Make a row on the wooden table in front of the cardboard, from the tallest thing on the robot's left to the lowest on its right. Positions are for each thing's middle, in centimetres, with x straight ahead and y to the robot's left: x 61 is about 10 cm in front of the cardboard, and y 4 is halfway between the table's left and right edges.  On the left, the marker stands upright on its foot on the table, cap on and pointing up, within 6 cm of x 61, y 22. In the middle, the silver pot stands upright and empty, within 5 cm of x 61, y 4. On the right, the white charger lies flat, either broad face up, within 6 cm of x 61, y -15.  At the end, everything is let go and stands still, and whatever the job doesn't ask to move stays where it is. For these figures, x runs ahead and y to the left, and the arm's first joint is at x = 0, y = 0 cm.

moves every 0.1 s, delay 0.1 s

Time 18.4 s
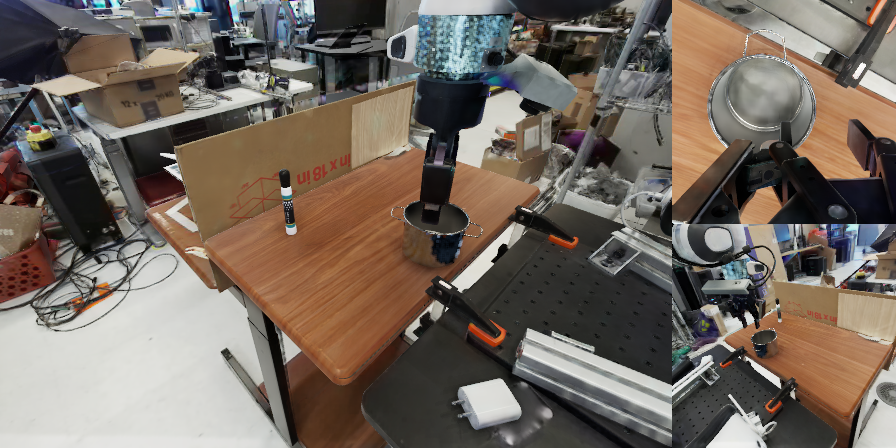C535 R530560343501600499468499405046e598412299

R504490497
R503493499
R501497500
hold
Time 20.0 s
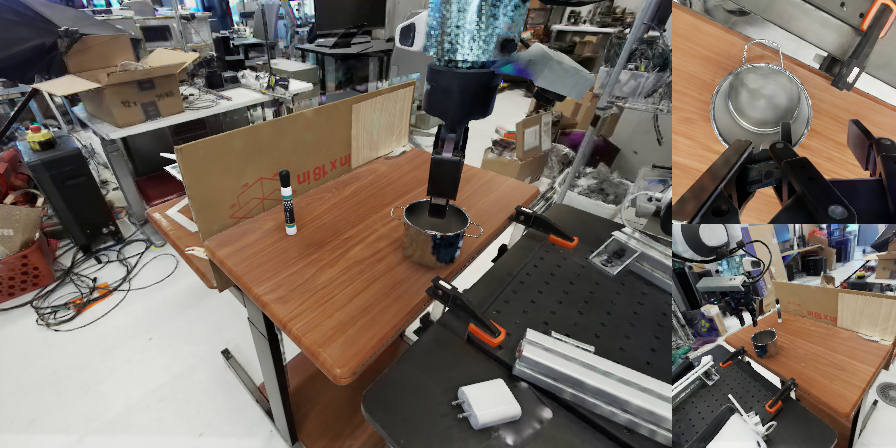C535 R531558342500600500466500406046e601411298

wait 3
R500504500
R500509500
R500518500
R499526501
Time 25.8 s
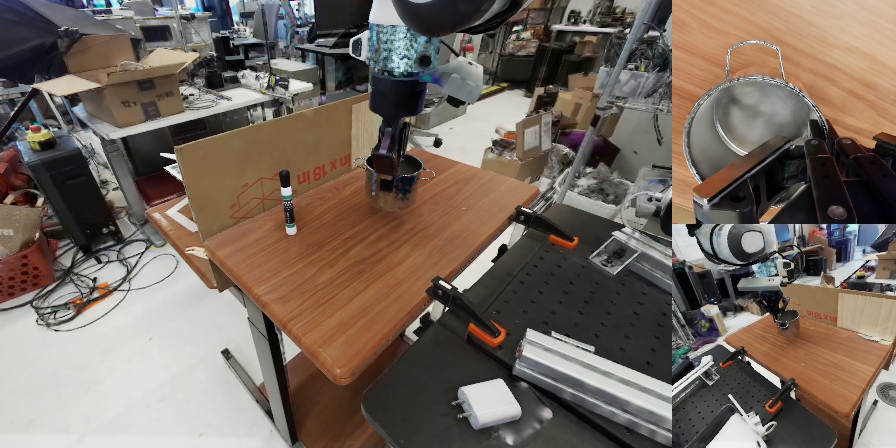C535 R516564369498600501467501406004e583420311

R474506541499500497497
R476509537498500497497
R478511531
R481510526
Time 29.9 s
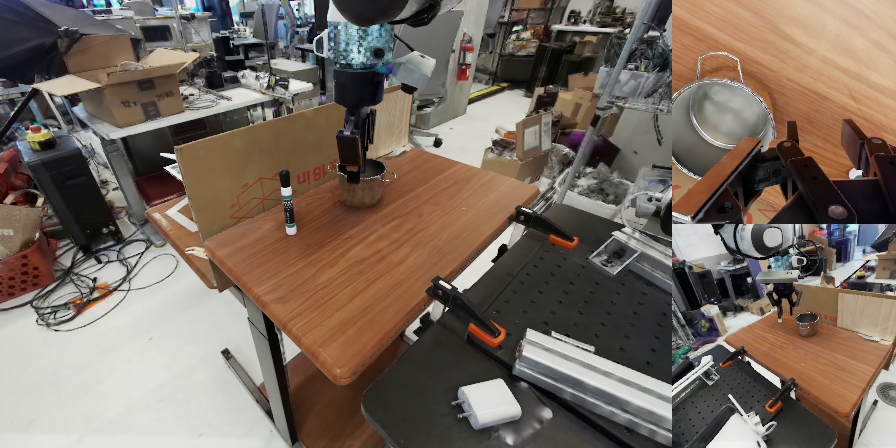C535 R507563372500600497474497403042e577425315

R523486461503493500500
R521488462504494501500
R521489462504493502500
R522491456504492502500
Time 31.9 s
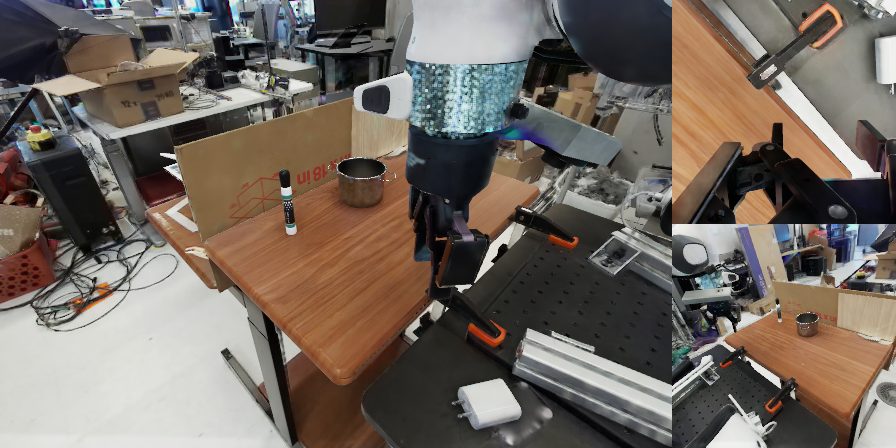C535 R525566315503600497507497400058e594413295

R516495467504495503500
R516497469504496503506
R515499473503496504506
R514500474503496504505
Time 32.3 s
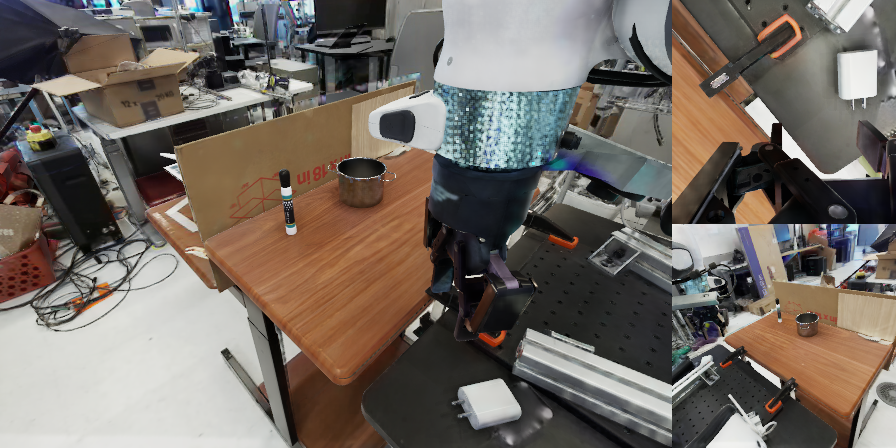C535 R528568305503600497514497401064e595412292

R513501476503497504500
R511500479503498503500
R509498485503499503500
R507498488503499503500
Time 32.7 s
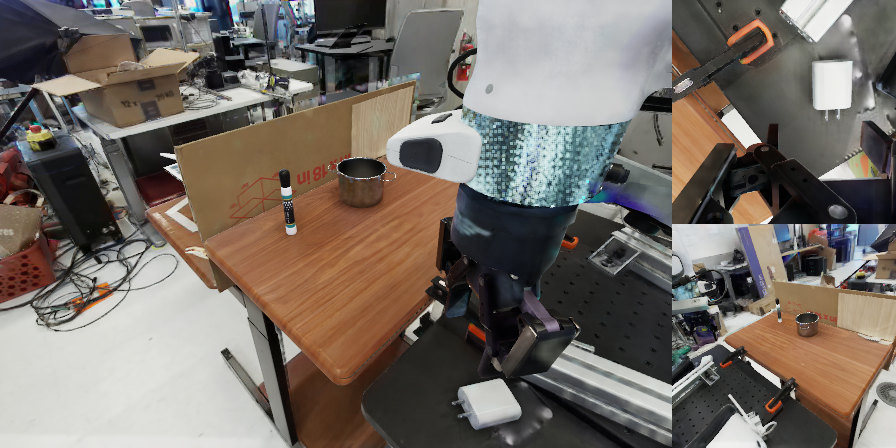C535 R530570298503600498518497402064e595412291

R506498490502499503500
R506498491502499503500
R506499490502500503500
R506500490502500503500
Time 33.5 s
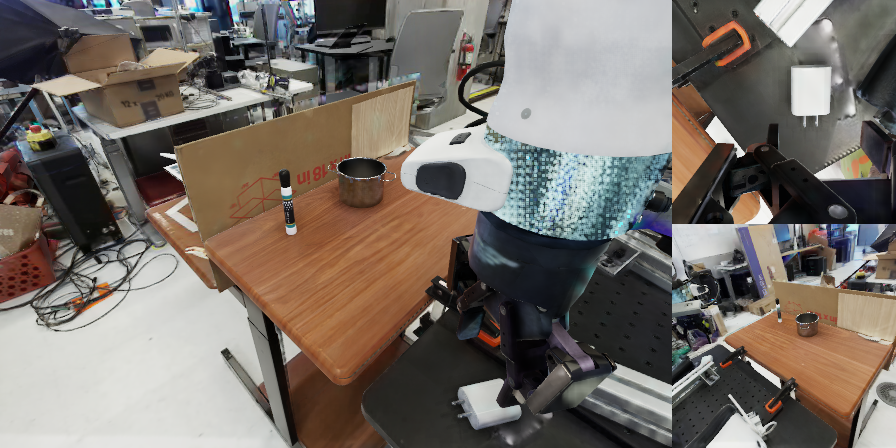C535 R532571293503600498521498402064e594412289

R503498498502501503500
R503498498502501503500
R503498498502501503500
R503498499502501503500
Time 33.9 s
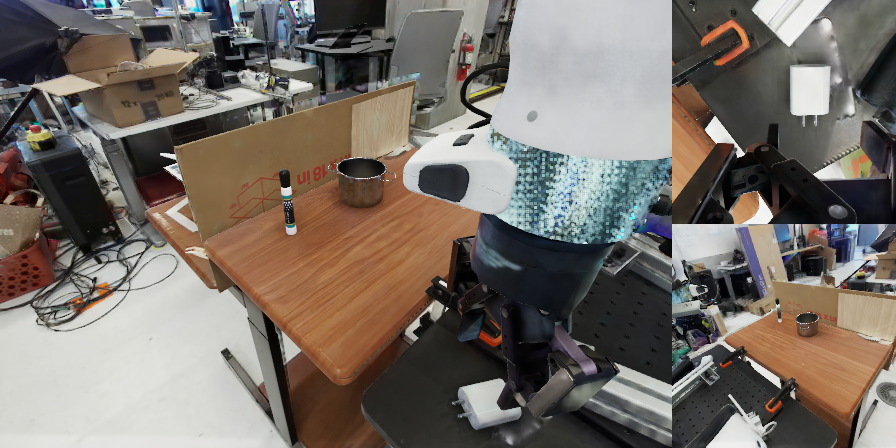C535 R532572293502600499521499402064e594412289

R503497500
R502496502
R501496503
R499495503
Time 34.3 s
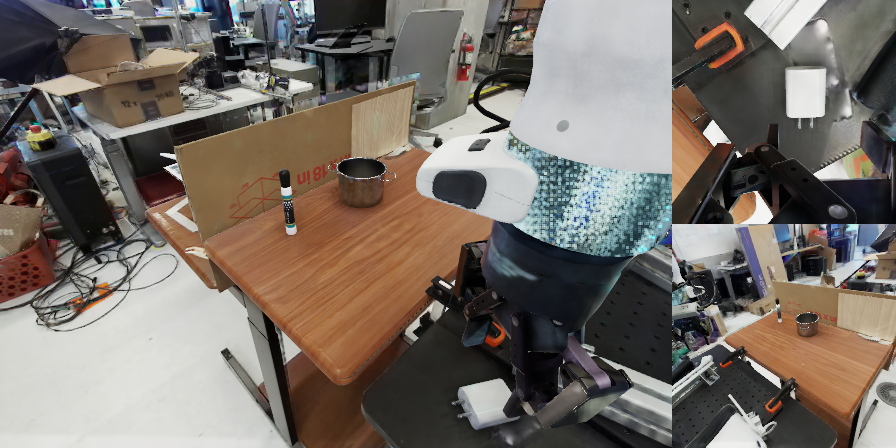C535 R533572292500600500520500402064e595412289

R499497503
R500498501
hold
hold
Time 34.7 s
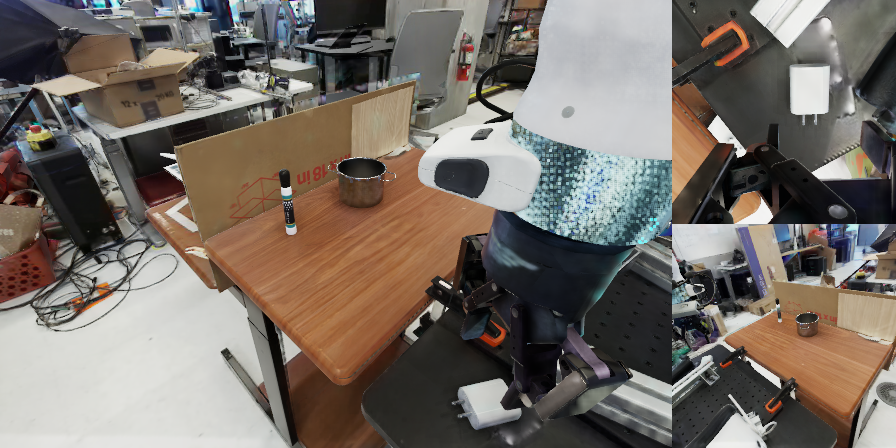C535 R533571293499600500520501402064e596411289

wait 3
R505505501500500499493
R509509502500499499493
R515516503500499499492
R518522504
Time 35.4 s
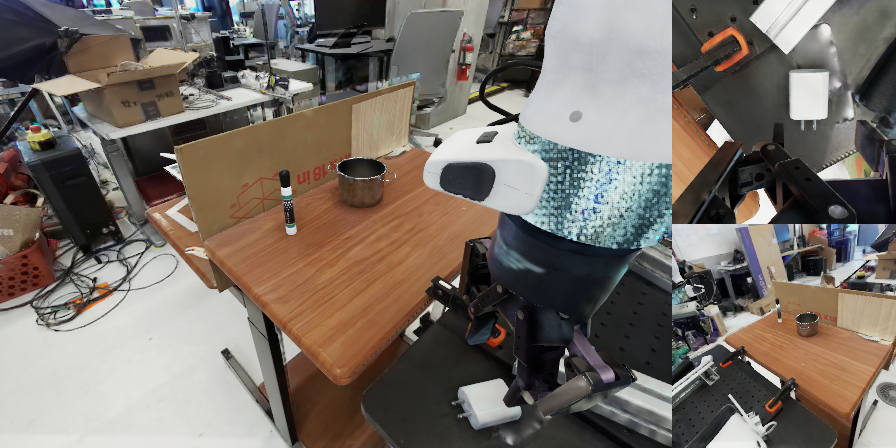C535 R535572293500600501521501402056e595412289

R514528503
R508532501
R502533499
R498532497
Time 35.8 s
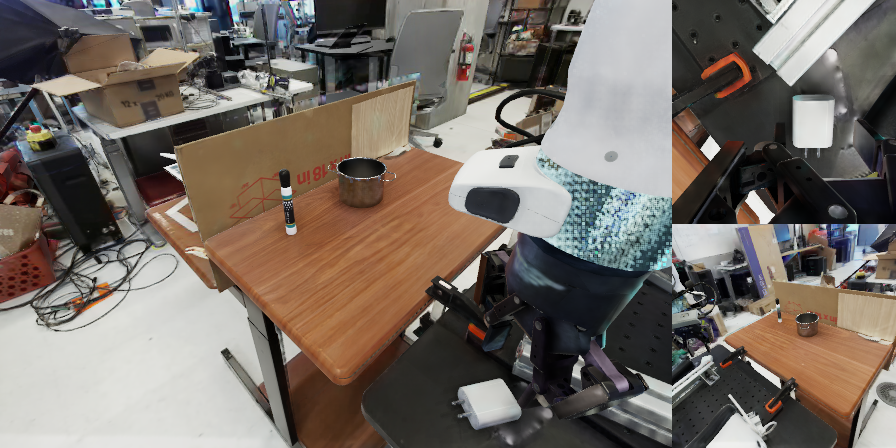C535 R540577294500600502521502402054e590413292

R496530498
R493526499
R493523500
R492521501
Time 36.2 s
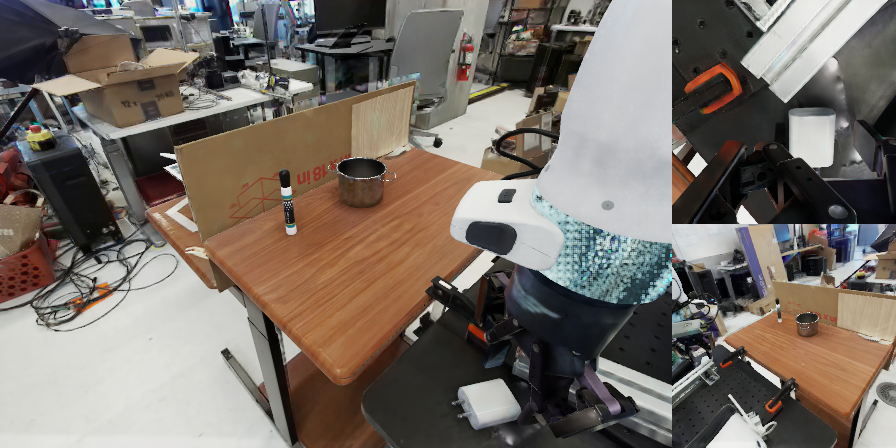C535 R540583293500600501521501402054e582417292

R493519501
R493519501
R494517501
R494515501
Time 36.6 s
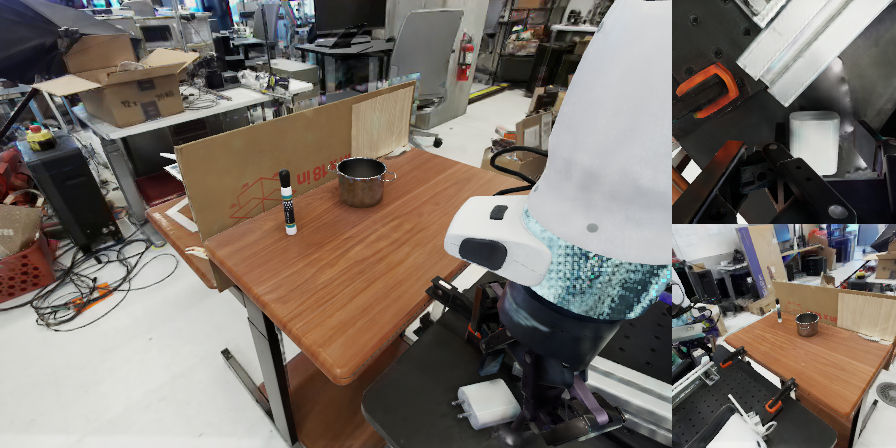C535 R540586293500600501521501402054e577419292

R494512501
R494510501
R494508501
R495508501
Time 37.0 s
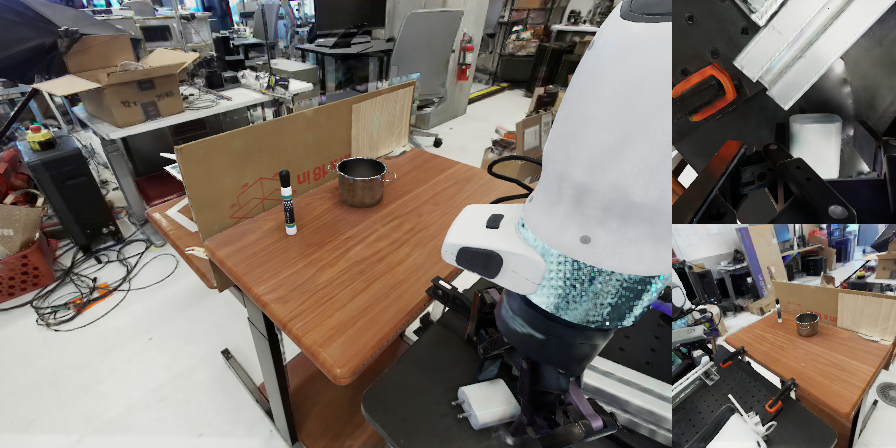C535 R540587293500600501521501402054e575420292

R496507501499500500460
R497506501499500500460
R498504501500500500460
R499501501500500500460
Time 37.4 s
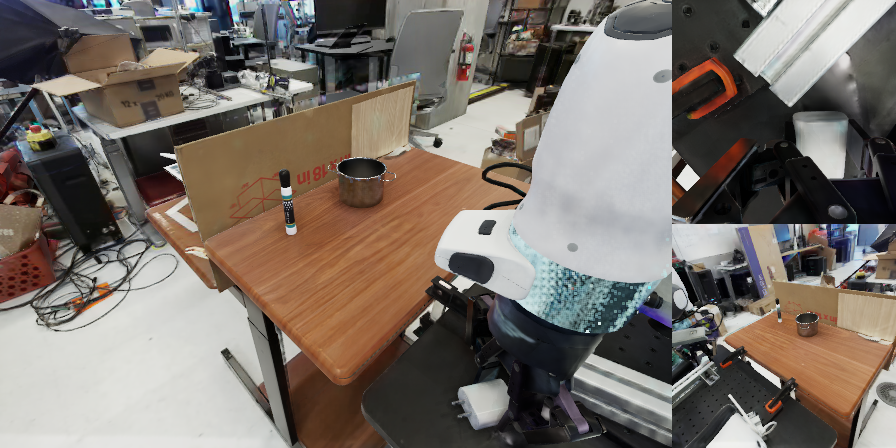C535 R539589294500600500521500402039e573422292

R500501501500500500461
R500501501500500500461
R500501501500500500461
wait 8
R500495501
R500488501
R500473503
R501457505
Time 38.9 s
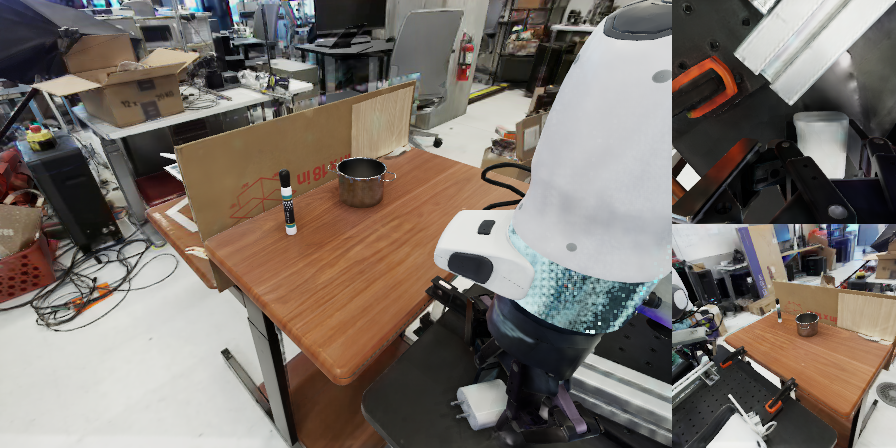C535 R538589293500600500521500402039e576420293

R503444519500505500490
R506436536501508500490
R513443550503510499490
R519454553503510499490
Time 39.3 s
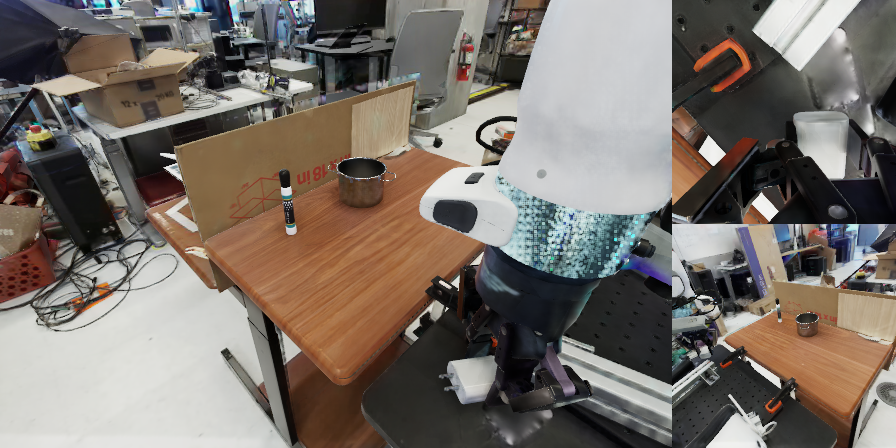C535 R535576299499600498513498401039e588415295

R521465551502511499490
R520476535501508498490
R518484535500508498490
R516488537500508498490
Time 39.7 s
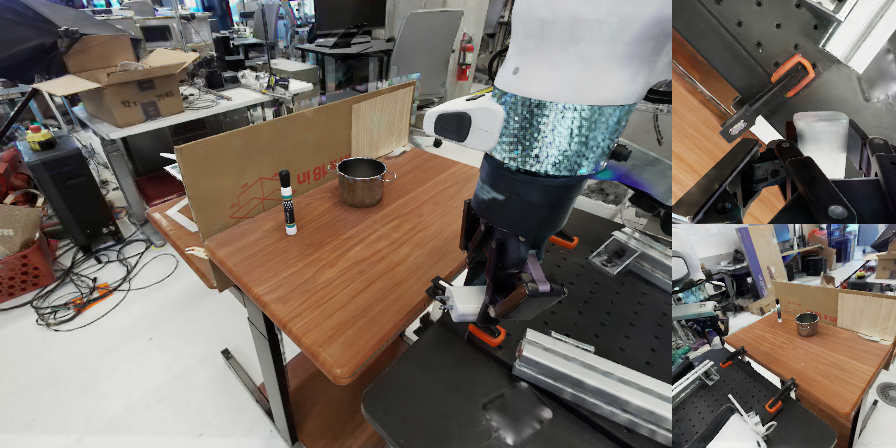C535 R537570313499600500502500400039e598411293

R514490544500510498490
R512491536500507498490
R510492538499507498490
R509493540499508498490
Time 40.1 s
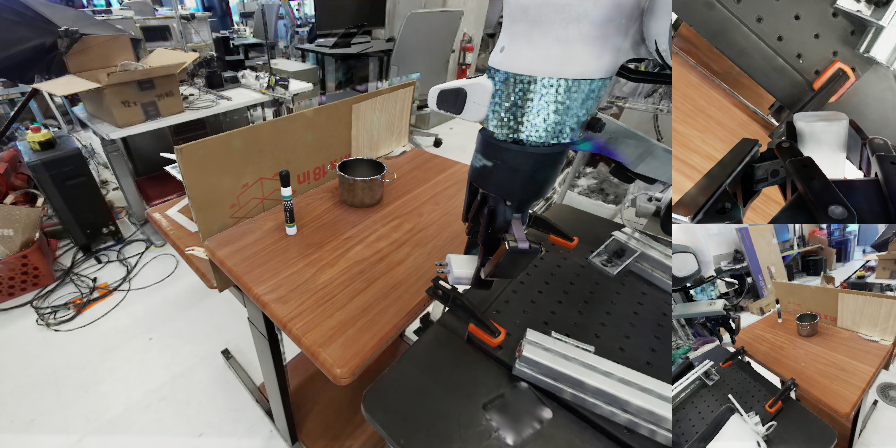C535 R539568324498600501491501400039e600411295

R509495545499509498490
R508496537499507498490
R508498537499507497490
R508499538498507497490
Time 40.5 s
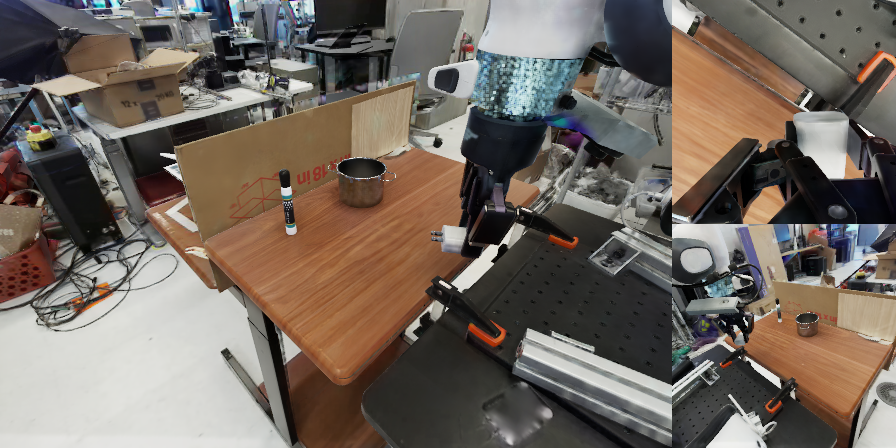C535 R540567337498600502480501402039e600412298

R508498543498509497490
R507498536498507498490
R506498537498507498490
R506499538498508498490
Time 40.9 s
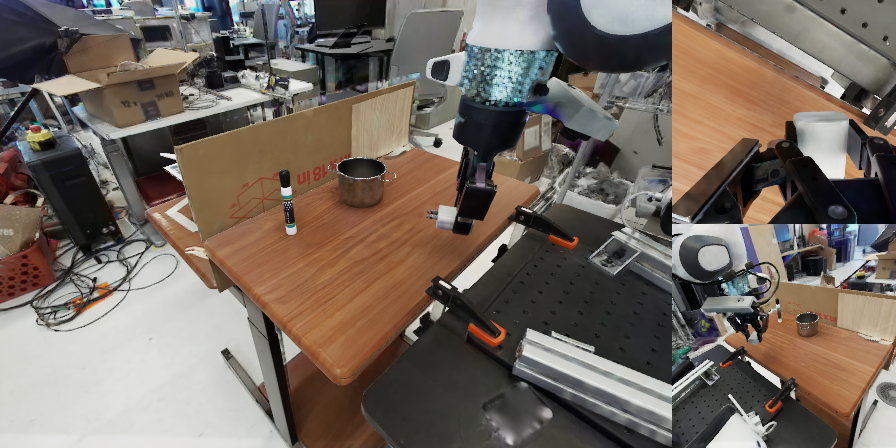C535 R542567349498600502470501405039e598413303

R506498542498509498490
R505498534498507498490
R505498535498508498490
R504498536497508498490
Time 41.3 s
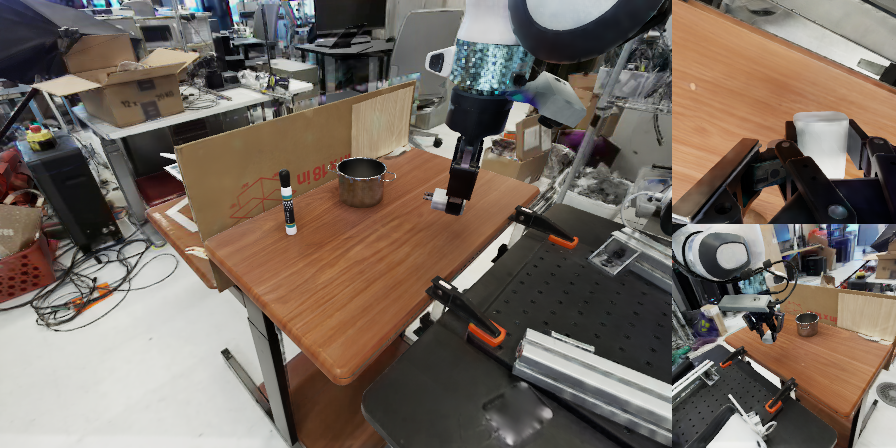C535 R543568361498600502461501408039e596414308

R504497541497510498490
R503497533497509498490
R503497534497510499490
R501498534497511499490
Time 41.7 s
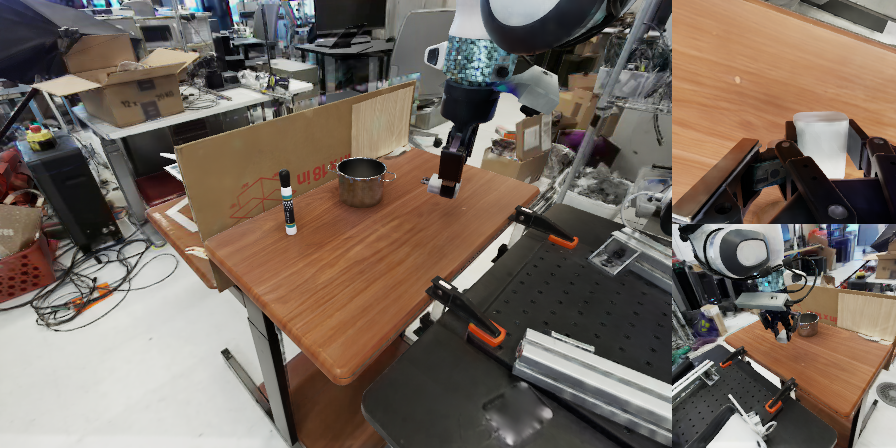C535 R545568374499600503453502412039e594417313

R501497538497512499490
R500497530497510499490
R499498532496510500490
R499499533496511500490
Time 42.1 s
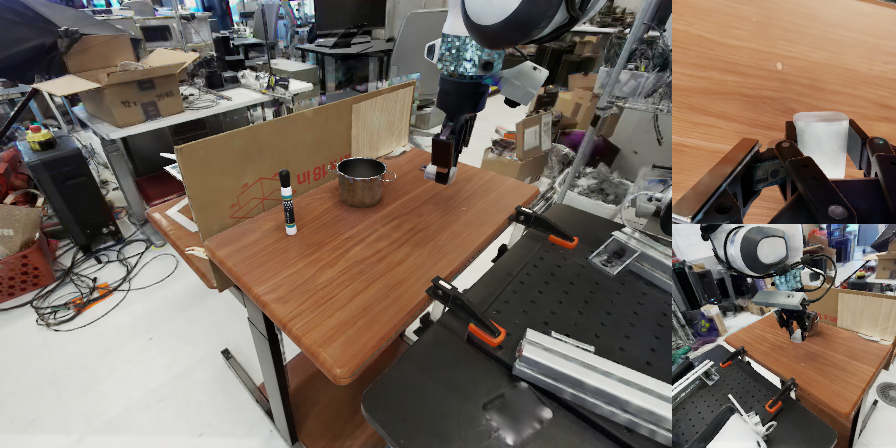C535 R546568385500600503444503417039e592419318

R499500538496512500490
R498499530496510500490
R497501531496511501490
R496502533496511501490
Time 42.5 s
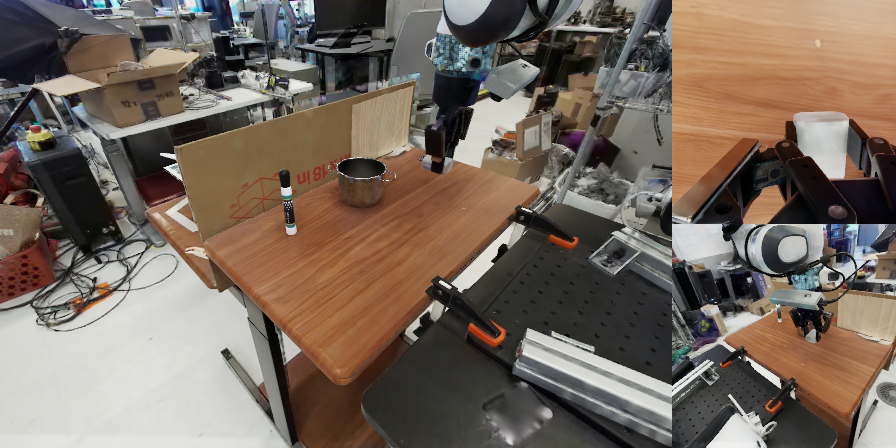C535 R548569397501600503436503423039e590423324

R496502538496512501490
R496501530496510501490
R495504531496509501490
R494506532496508501490
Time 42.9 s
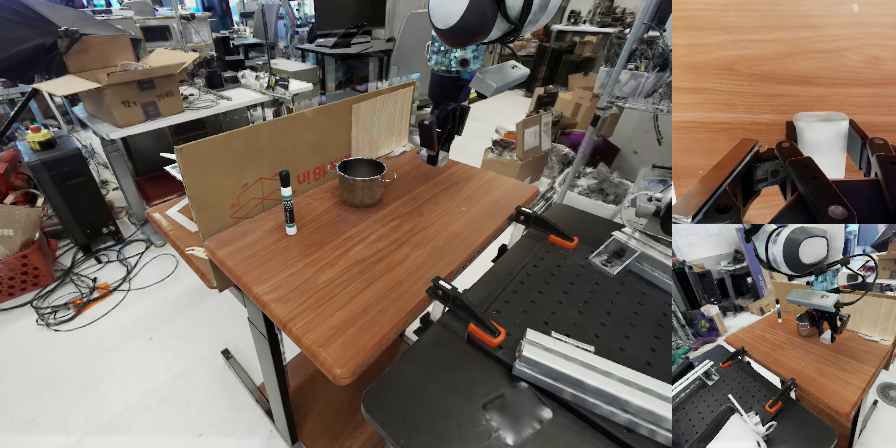C535 R549571409501600503429503430039e588428330

R494506531496508501490
R493510530496506501490
R493512526496504501490
R492511521496502502490
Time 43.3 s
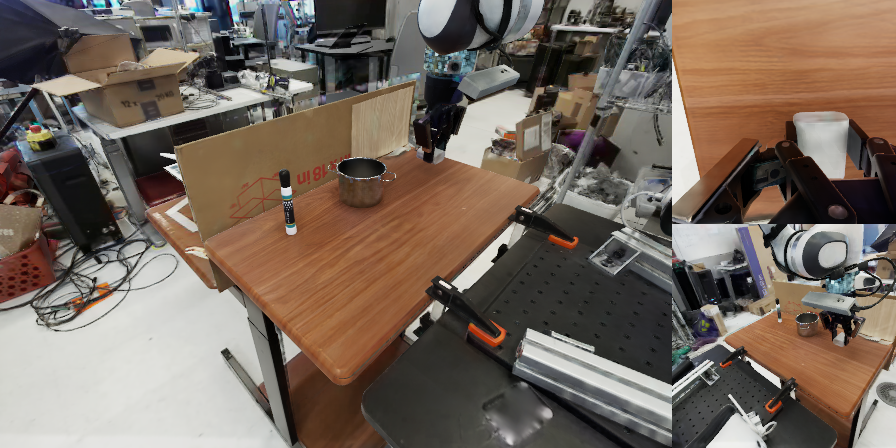C535 R550575419502600503425503434039e586433336

R491512513496501502490
R491510507496500502490
R490508502496500502490
R489505498496499503490
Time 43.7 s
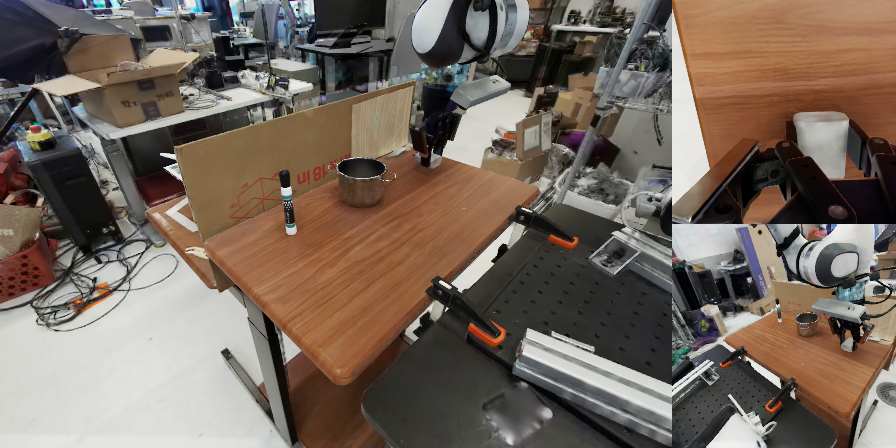C535 R551581424503600503424504435039e584439341

R489503496497499503490
R490502495497499503490
R490501495497499503490
R489500496497499504490
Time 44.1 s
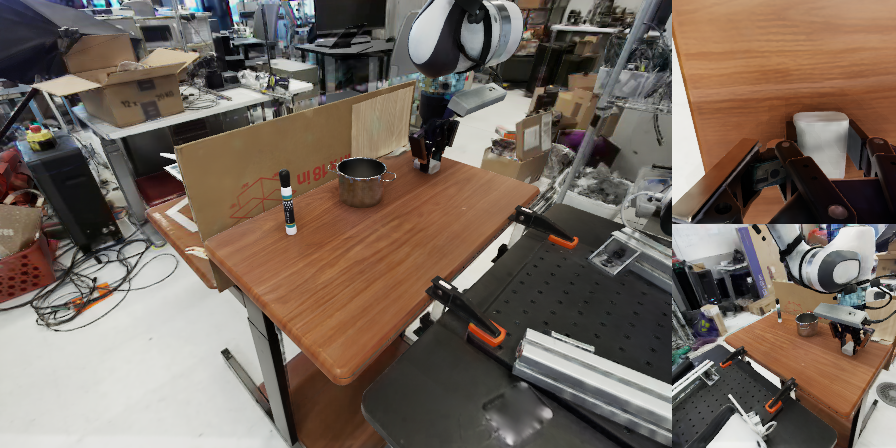C535 R551584425503600502424504436039e583441342

R489501495497499504490
R490502495497499504490
R490502494497499503490
R490502494497499503490
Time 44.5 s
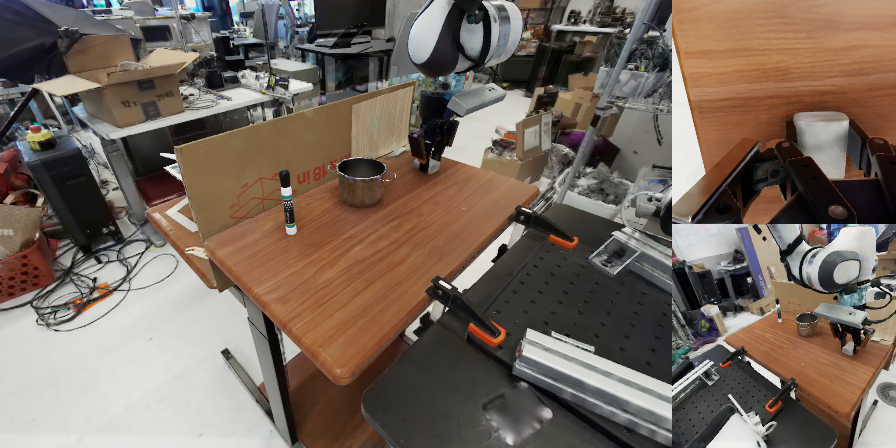C535 R551584425503600502423504436039e583441343

R490502494497499503490
R490502494497499503490
R490502494497499503490
R490502494497499503490
R490502494497499503490
R490502494497499503490
R495500497499500502523
R500497500500500500523
R500497500500500500523
R499496500500500500516
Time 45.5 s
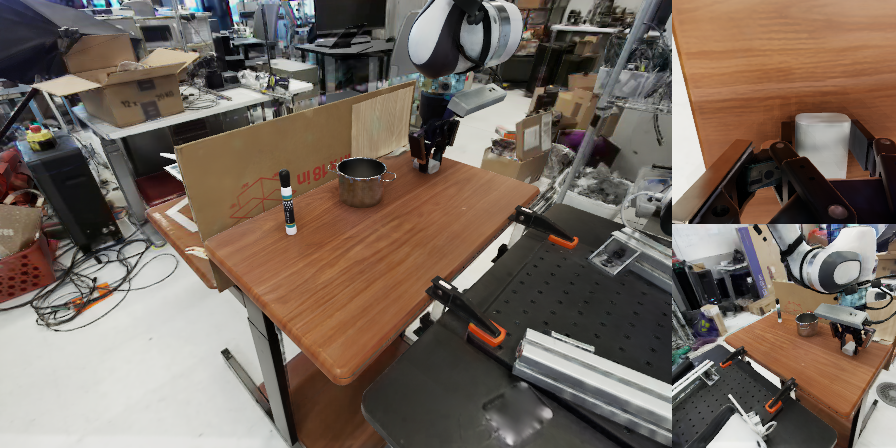C535 R552585425504600502423504436056e583441343

R493487498499499502507
R489479496497498504500
R486464492497498504500
R484450487497498504500
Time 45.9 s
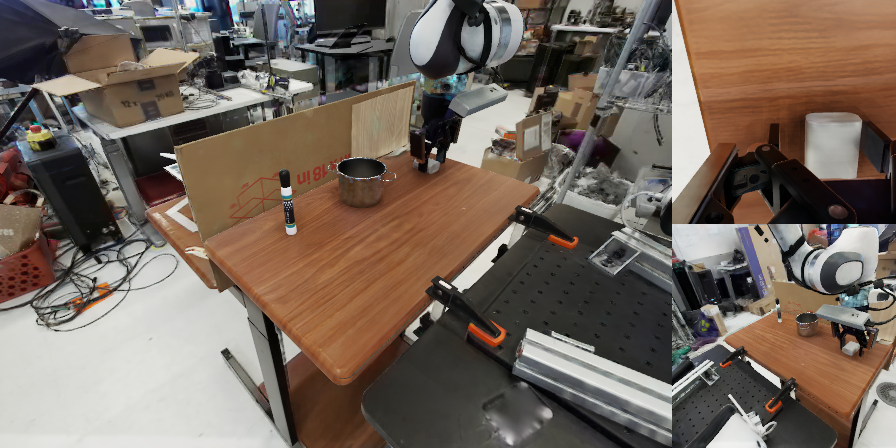C535 R552583427503600503423505437062e584440342

R485436476496498504515
R487426467496498503515
R490422457496498502522
R494440458496498502513
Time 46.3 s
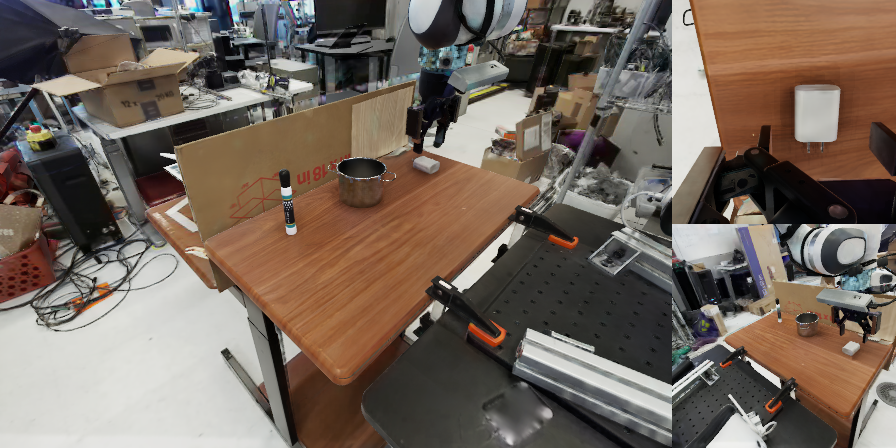C535 R548569426501600503423503436078e587434337

R497441455496499501510
R500449457496499500500
R501452460497499500500
R500463466497499500500
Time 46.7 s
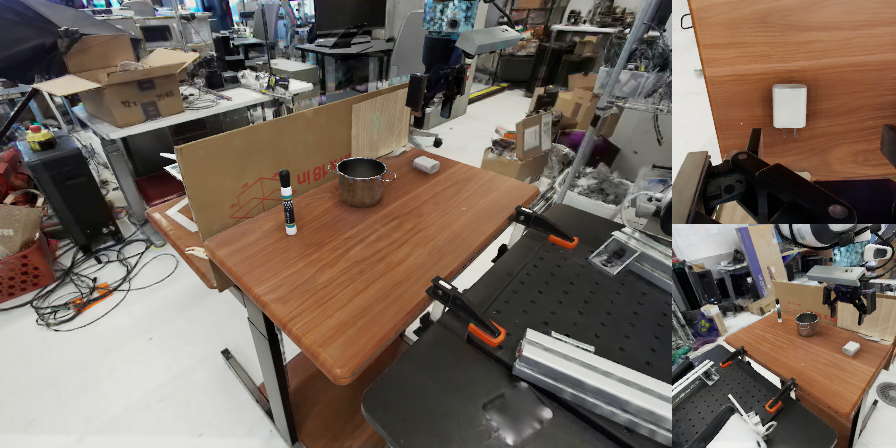C535 R547556420500600503424502436087e590426330

R501474471497499500500
R501483475497499500500
R501489478497499500500
R500490480497499500500
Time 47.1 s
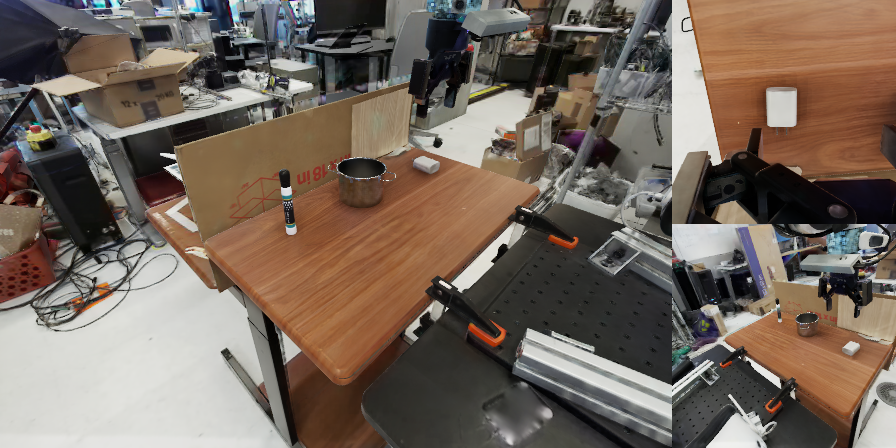C535 R547552418500600502424501435087e592423326

R499489481
R499488484
R499490488
R499493493
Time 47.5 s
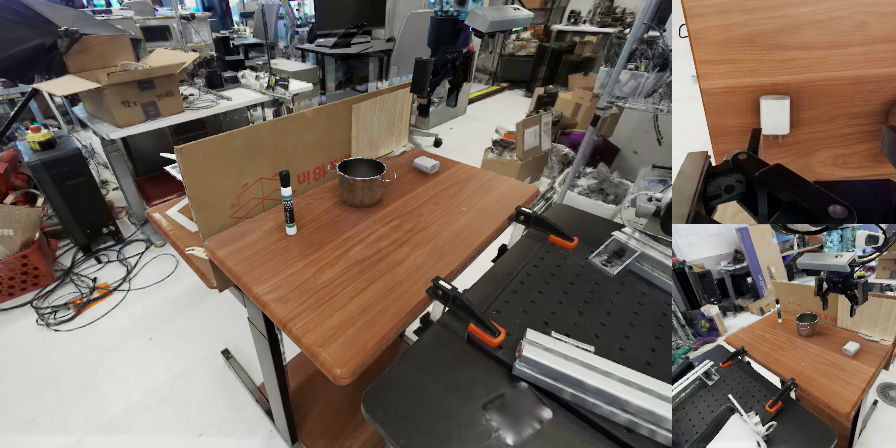C535 R547550414500600500424501435087e593422324

R500498497
hold
R499504501
R498503502
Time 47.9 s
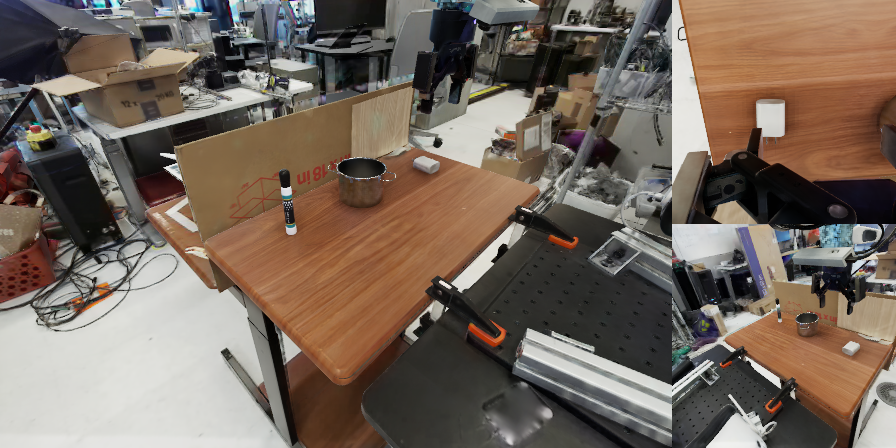C535 R548549412500600500424500435087e594421322

R498503503
R498502503
R498502503
R498502503
R498502503
R498502503
R498502503
R497501504
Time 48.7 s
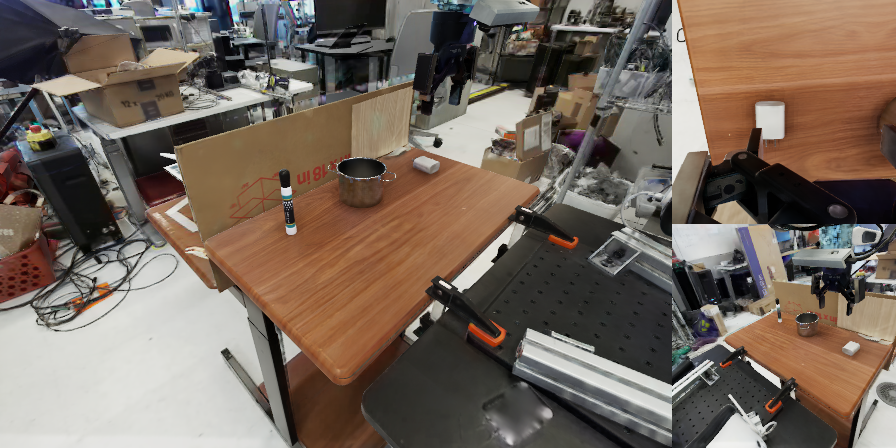C535 R548549412500600500424500435087e594421323

R498501504
R498500503
hold
hold
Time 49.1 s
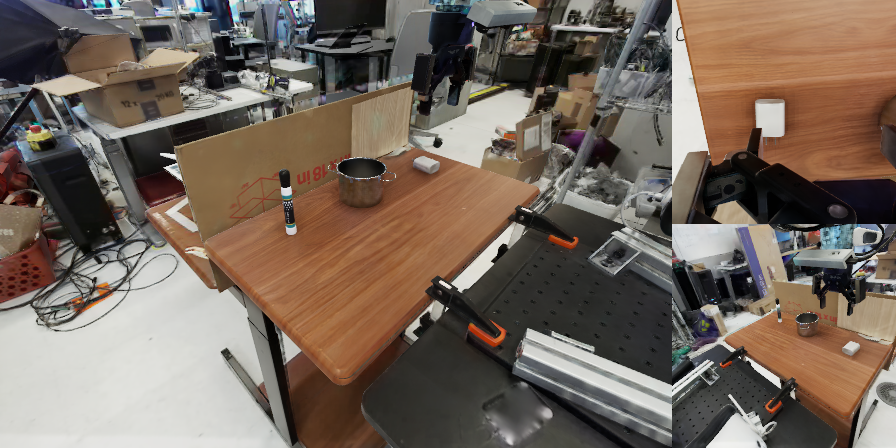C535 R547549413500600500424500435087e594421323

hold
hold
hold
hold
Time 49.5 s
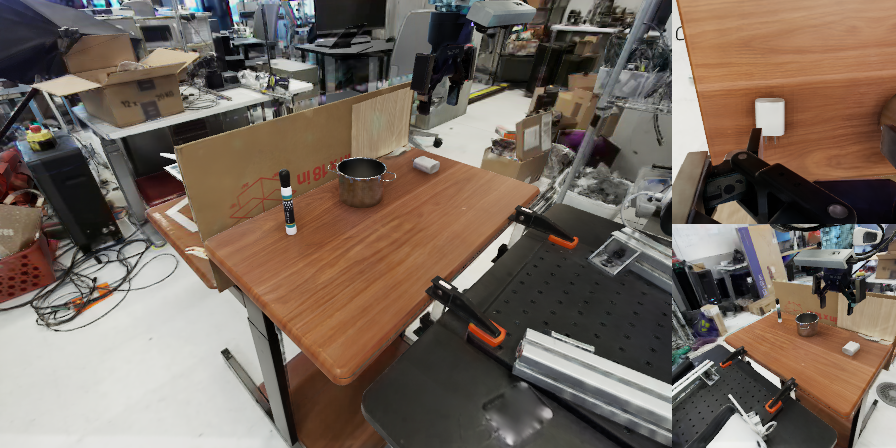C535 R547549413500600500424500435087e594421323

hold
hold
hold
hold
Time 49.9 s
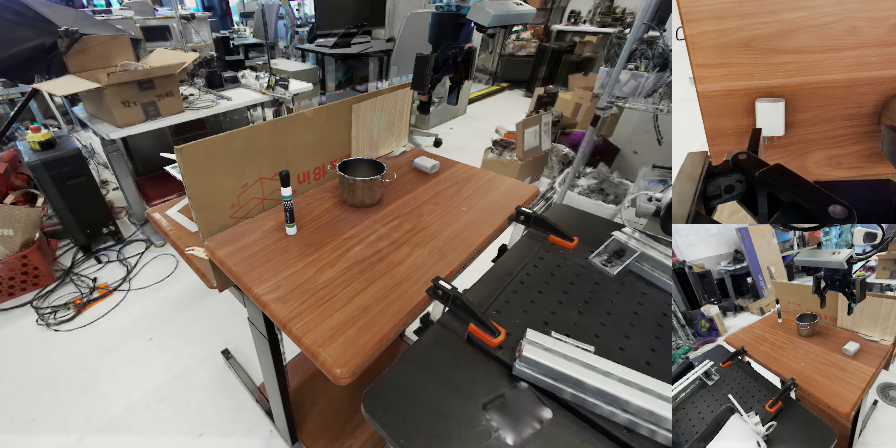C535 R547549413500600500424500435087e594421323

hold
hold
hold
hold
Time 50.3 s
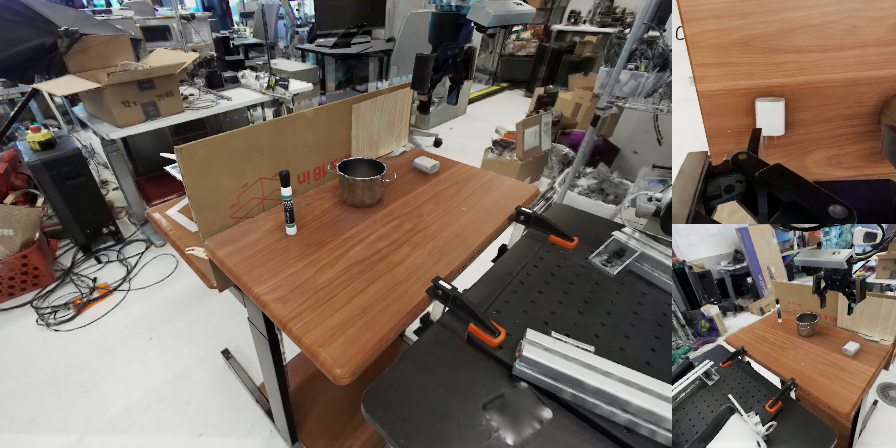C535 R547549413500600500424500435087e594421323

done
